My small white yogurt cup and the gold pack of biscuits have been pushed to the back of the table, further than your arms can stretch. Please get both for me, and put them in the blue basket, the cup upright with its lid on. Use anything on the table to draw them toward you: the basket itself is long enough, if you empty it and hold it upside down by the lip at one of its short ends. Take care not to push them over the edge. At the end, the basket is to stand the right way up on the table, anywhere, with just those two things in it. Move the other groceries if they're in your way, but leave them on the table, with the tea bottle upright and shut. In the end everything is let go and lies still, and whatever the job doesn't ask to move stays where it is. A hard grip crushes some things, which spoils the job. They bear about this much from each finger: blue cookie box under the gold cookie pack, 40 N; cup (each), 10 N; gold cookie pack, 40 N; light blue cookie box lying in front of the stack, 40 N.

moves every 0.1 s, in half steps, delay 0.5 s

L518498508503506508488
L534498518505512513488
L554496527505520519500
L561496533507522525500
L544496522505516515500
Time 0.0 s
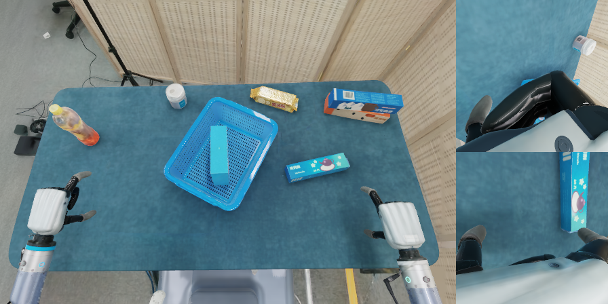C566 R589675283484590541489457590105e607603204 L400661292545571554504438578099e373605211

L542496523504514516500
L555498529506520523500
L546494522505516515500
L542496523504514518500
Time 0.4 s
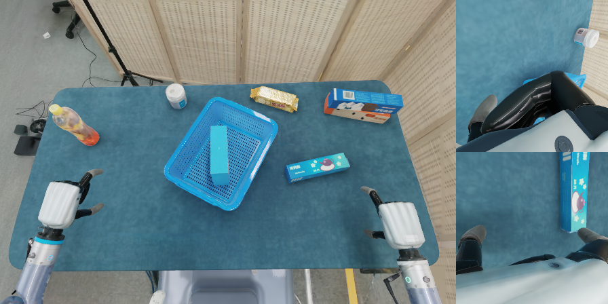C566 R589675283484590541489457590105e607603204 L410661297541575552522437574089e374605215

L555496529506520523500
L546494522505516515500
L542496523506516517500
L553496530506520523500
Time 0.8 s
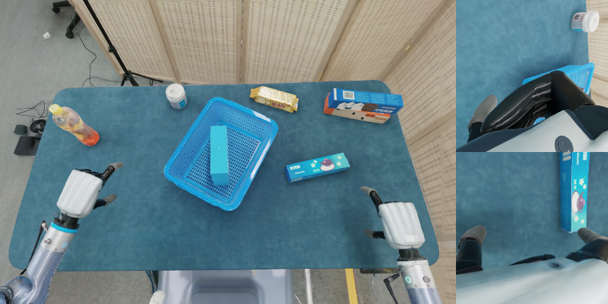C566 R589675283484590541489457590105e607603204 L419660301537578550538438569089e376603222

L545494524504516518500
L542496523504514518500
L555498529506518523500
L544496522506516517500
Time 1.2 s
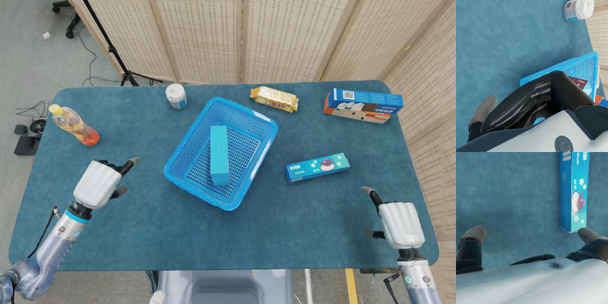C566 R589675283484590541489457590105e607603204 L427660305533581549552441562089e378601227

L544498522506516517500
L555504529506518523500
L546500522506516517500
L546502522506516517500
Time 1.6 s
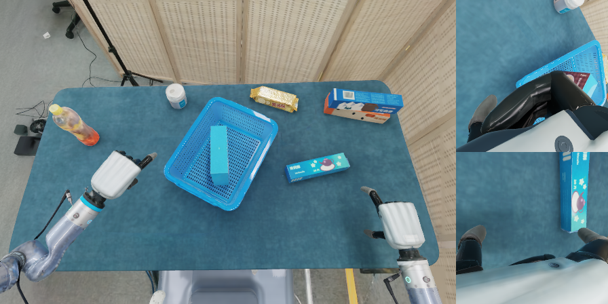C566 R589675283484590541489457590105e607603204 L438660311525584548569449552089e382597235

L554508527507518525500
L547504519506514517500
L545506520506514517500
L556512527507518525500
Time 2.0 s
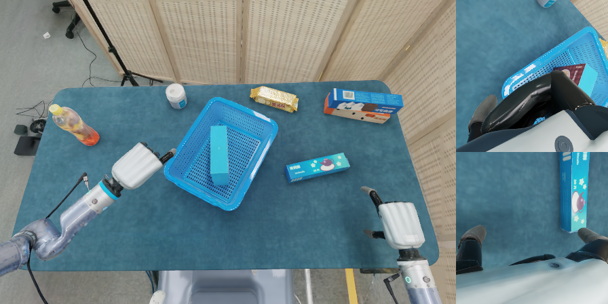C566 R589675283484590541489457590105e607603204 L448660316521584550580456541089e387595241

L548504521506516517500
L547508519506514517500
L556516525509516524500
L552508520507516519500
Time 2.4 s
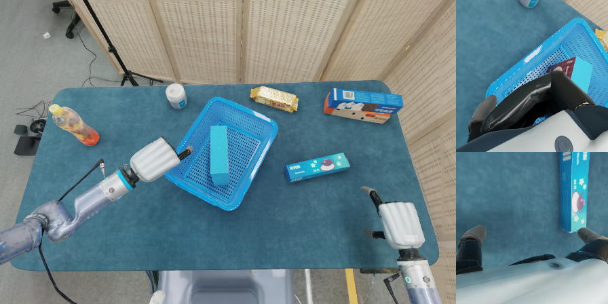C566 R589675283484590541489457590105e607603204 L457662320514585551589467531089e393592247

L540508517505512515500
L536510519505512515500
L540508516505512513500
L531506514505508513500
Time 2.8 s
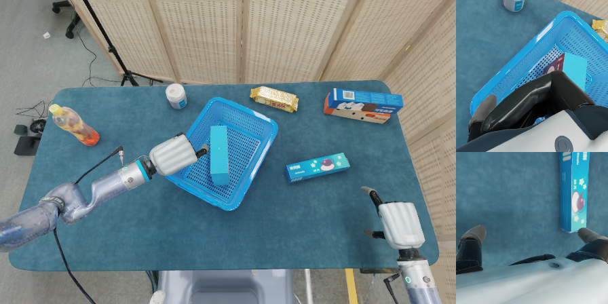C566 R589675283484590541489457590105e607603204 L466663324508584553595478521089e400591252

L520504508503506509500
L517502507502506506500
L515504507502504506500
L517502507504504505500
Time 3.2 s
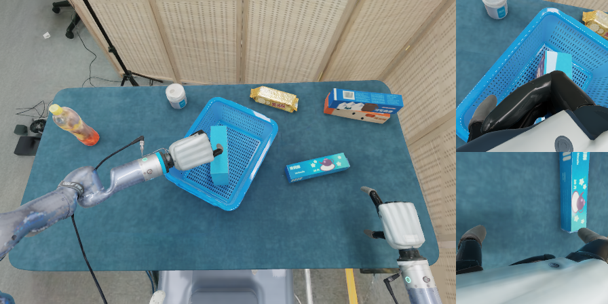C566 R589675283484590541489457590105e607603204 L474665328504583556599489511089e408591256

L515504505502504506500
L513504506502506506500
L515502507502506506500
L513500506502504506500
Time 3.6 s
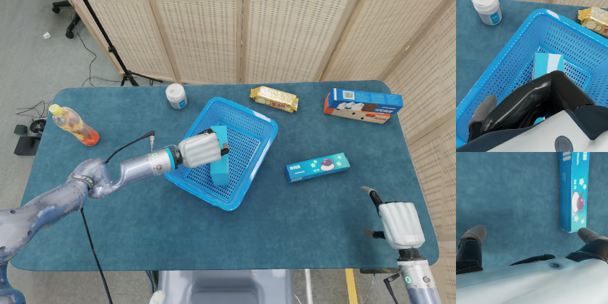C566 R589675283484590541489457590105e607603204 L479666330501582557600495506089e413591258

L507500502
hold
hold
hold
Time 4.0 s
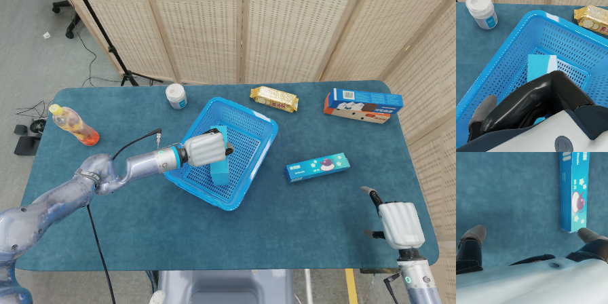C566 R589675283484590541489457590105e607603204 L481667331500581558600499503089e416591259

L502506499
L504510501
L504514501
L504514501
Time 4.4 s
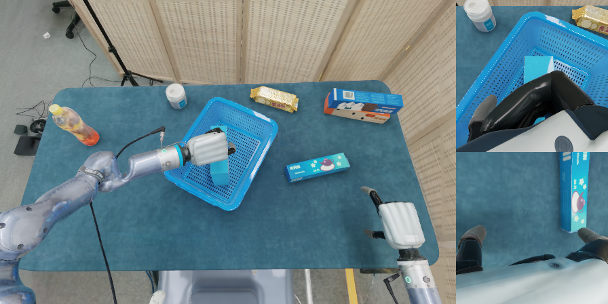C566 R589675283484590541489457590105e607603204 L482667331499581559600500502089e418591260

L503510501
L501510502
L503512501
L504514501
L504514501
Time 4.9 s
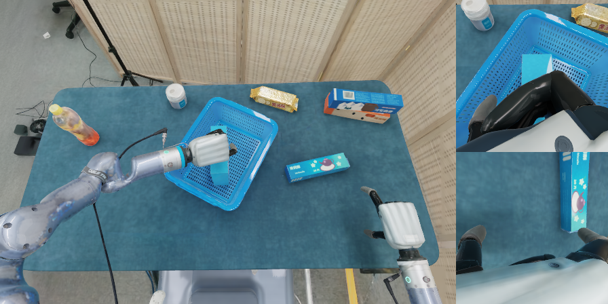C566 R589675283484590541489457590105e607603204 L484669331499581559600500501089e419593260

L501508502
L500510500
L501512502
L503514501
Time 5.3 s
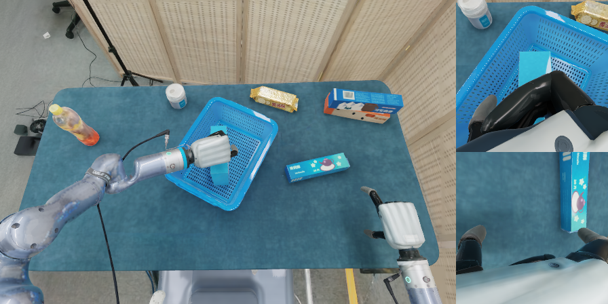C566 R589675283484590541489457590105e607603204 L484671331499581559600500501089e419594260

L503512501
L500514500
L499514498
L500516500
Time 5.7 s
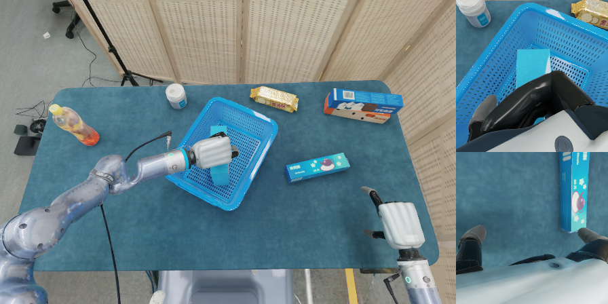C566 R589675283484590541489457590105e607603204 L485673331499581559600500502089e420596260

L500510500
L498510501
L498512501
L497516499
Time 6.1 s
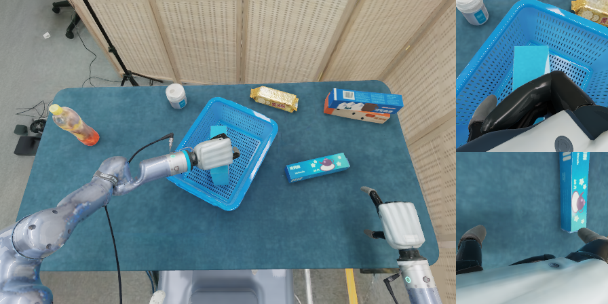C566 R589675283484590541489457590105e607603204 L485676331499581559600500502089e421599260

L497510499
L498510501
L500512500
L500516500
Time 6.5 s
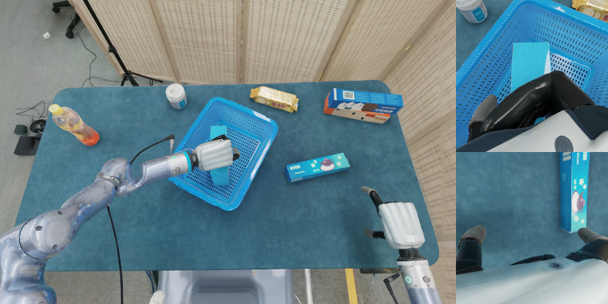C566 R589675283484590541489457590105e607603204 L486678331499581559600500502089e422601260

L498510501
L498510501
L498512501
L497516499
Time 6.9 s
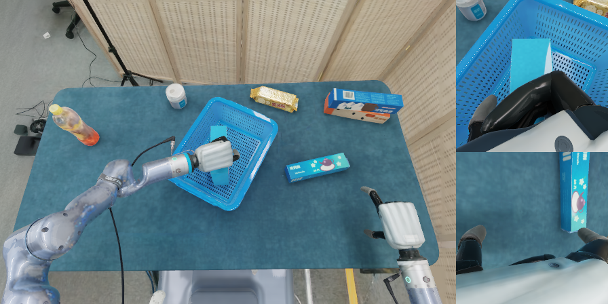C566 R589675283484590541489457590105e607603204 L486681331499581559600500502089e423604259

L500500500
L500500500500500500500
hold
hold
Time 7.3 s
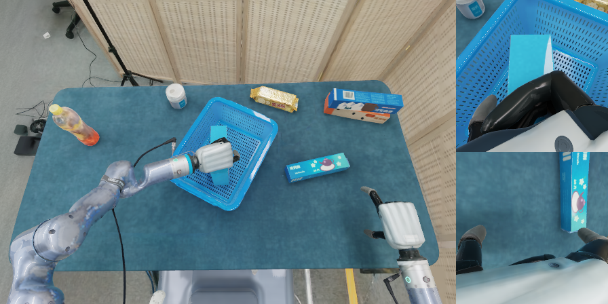C566 R589675283484590541489457590105e607603204 L486682331500581559600499501089e423606259

hold
hold
L499500498500500500460
L500498500500500500460
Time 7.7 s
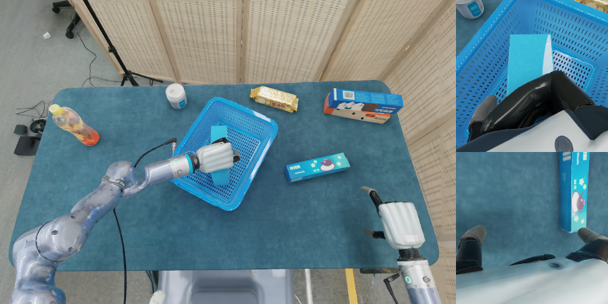C566 R589675283484590541489457590105e607603204 L486683332500580560600499501089e424607259

L500498500500500500460
L500498500500500500460
L500472500500500500460
L500444500500500500460
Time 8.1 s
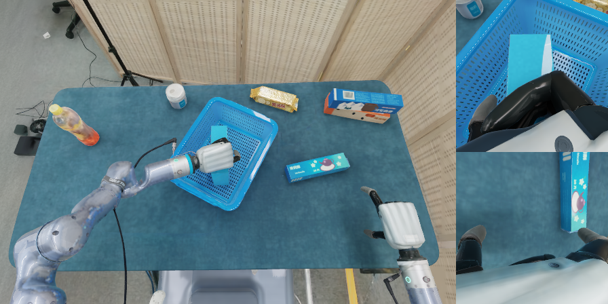C566 R589675283484590541489457590105e607603204 L486683332500580560600499501076e424607259

L501410504501500497460
L500394506
L496386506
L493382505
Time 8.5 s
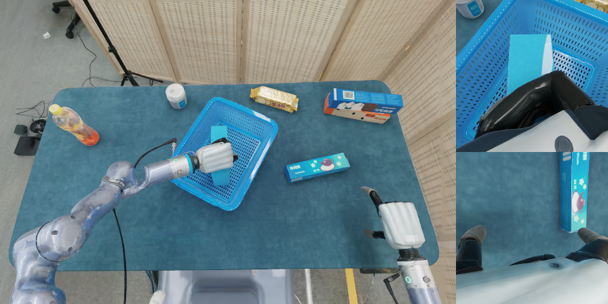C566 R589675283484590541489457590105e607603204 L486682331499581559600500502045e423605259

L494398506
L496418506
L499456503
L503478501
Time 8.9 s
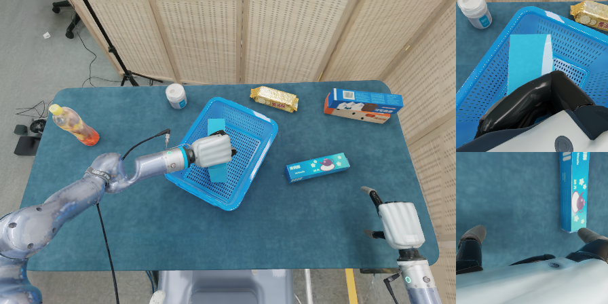C566 R589675283484590541489457590105e607603204 L484667331499581558600500502045e419591260

L504492501
L503490503
L503490503
L505490502
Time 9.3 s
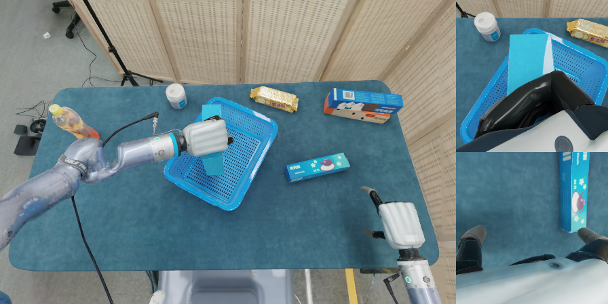C566 R589675283484590541489457590105e607603204 L482650332499581559600500502045e417577258

L503492503
L503494501
L501496502
hold
hold
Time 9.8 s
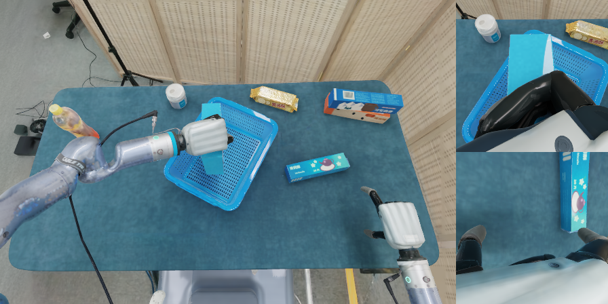C566 R589675283484590541489457590105e607603204 L483650331499581559600500502045e417576257

hold
L472500493500494500490
L442502487499490498490
L424510483496486499490
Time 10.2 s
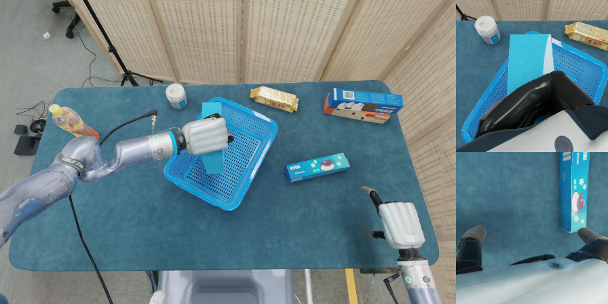C566 R589675283484590541489457590105e607603204 L483649331500581559600499502045e416576257

L423508481496486499490
L427506480496486499490
L448506487497490499490
L448506487497490499490
L438504482497488499490
L425508480496486499490
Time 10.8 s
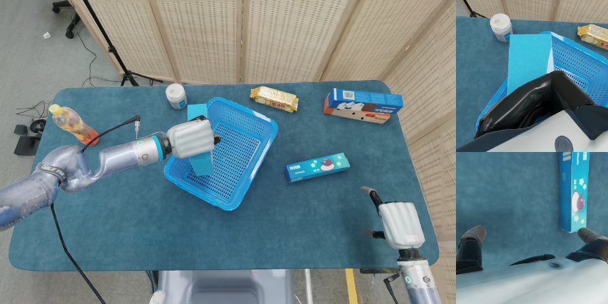C566 R589675283484590541489457590105e607603204 L472649329496581559600499508045e410573254

L446506485496490499490
L446506485497490499490
L436506482497488499490
L425510480496486499490
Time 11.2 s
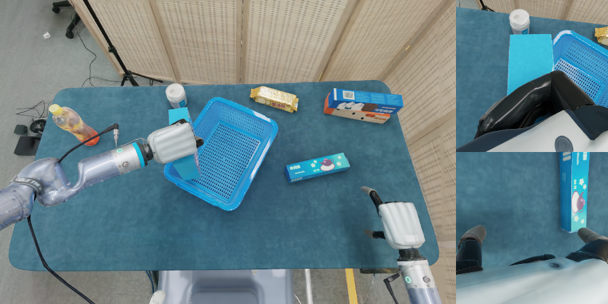C566 R589675283484590541489457590105e607603204 L459649326491581558598498517045e402571250

L448508485497490499490
L448508485497490499490
L438508480497488499490
L424512478498486501490
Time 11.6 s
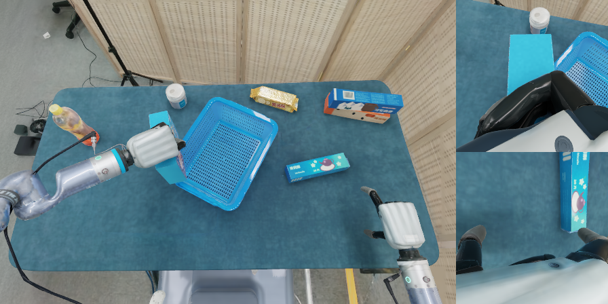C566 R589675283484590541489457590105e607603204 L449650324488582556597498524045e398570246

L447510483498490501490
L448512485498490501490
L438512482497488499490
L424516478497484499490
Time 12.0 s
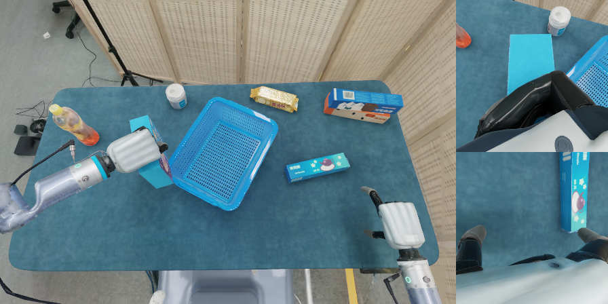C566 R589675283484590541489457590105e607603204 L437650321485583554595497531045e393569242

L446510485498488501490
L448512485498488501490
L439516479500488500490
L427522475498484501490
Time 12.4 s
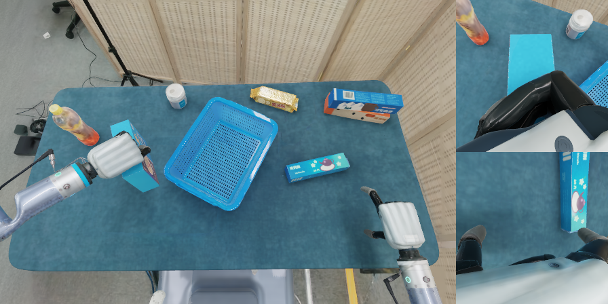C566 R589675283484590541489457590105e607603204 L423652318480583551592498540045e389569237

L447516483498488501490
L450514484498490501490
L438516482500486500490
L425524476498484501490
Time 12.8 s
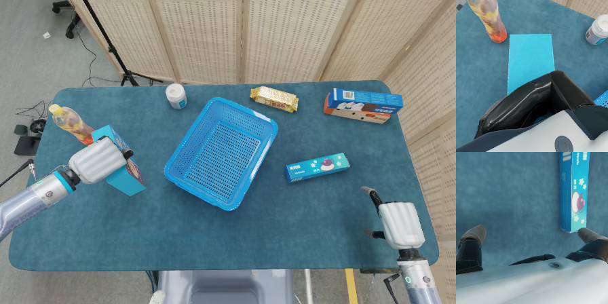C566 R589675283484590541489457590105e607603204 L411654315475583550588498548045e386569234

L450520480498490501490
L453520481498488501490
L444522480500486500490
L430528476499484503490
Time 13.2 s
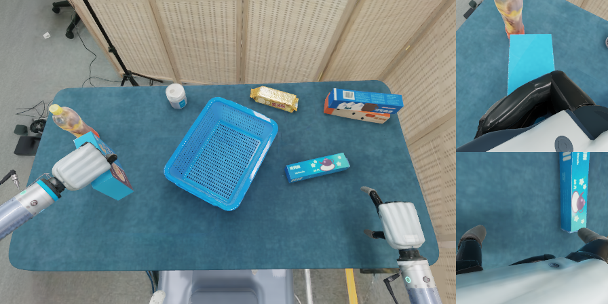C566 R589675283484590541489457590105e607603204 L400656312470583547583498556045e383571231

L451522482498488501490
L453522481500488500490
L442524480500486500490
L432530476499484503490
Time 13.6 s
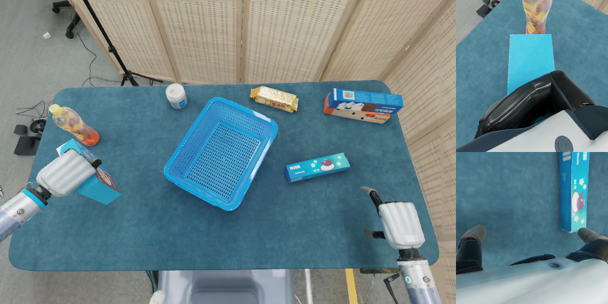C566 R589675283484590541489457590105e607603204 L390659309467583544579498562045e381573228

L453522481501488502490
L453522481500488500490
L444524480500486500490
L432528476499484503490
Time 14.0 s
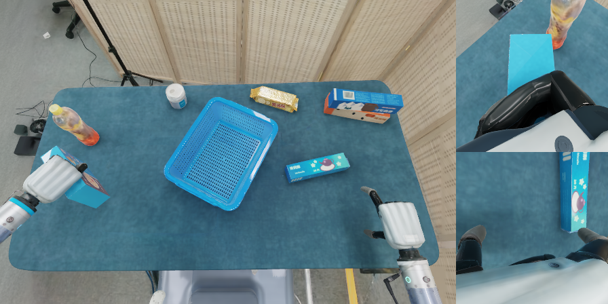C566 R589675283484590541489457590105e607603204 L377664305461583541571499570045e378578225

L455522480498488501490
L453522481500488500490
L441526479500486500490
L431530474499484503490
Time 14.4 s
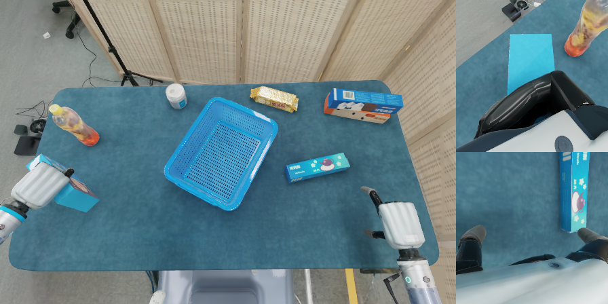C566 R589675283484590541489457590105e607603204 L366668302456582537564499577045e376582223

L453520481499488503490
L460532483500490500490
L453546483500488500490
L464538483499492503490
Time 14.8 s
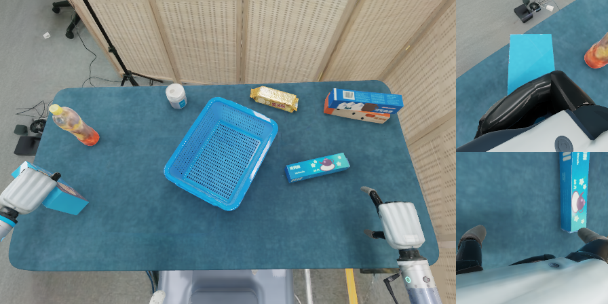C566 R589675283484590541489457590105e607603204 L355672299453582533557499582045e374587221

L486530490
L496534495
L500528494
L500512494
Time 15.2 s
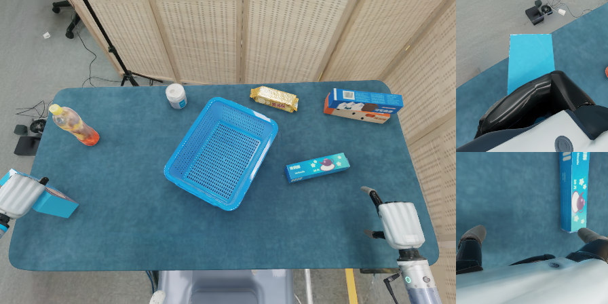C566 R589675283484590541489457590105e607603204 L345678296449581530549499587045e374594219

L498504494499498498536
L498504494499498498536
L501504496498500501526
L500508494498500501507
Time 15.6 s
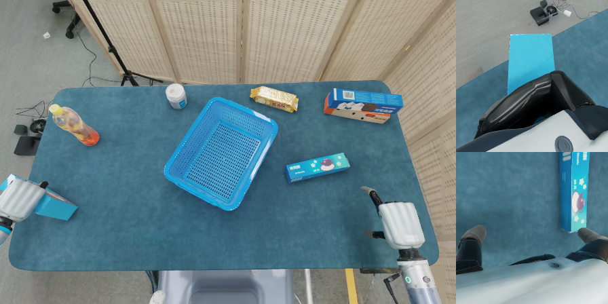C566 R589675283484590541489457590105e607603204 L343683295448581529549500587045e374600218

L500508494
L501506496
hold
hold
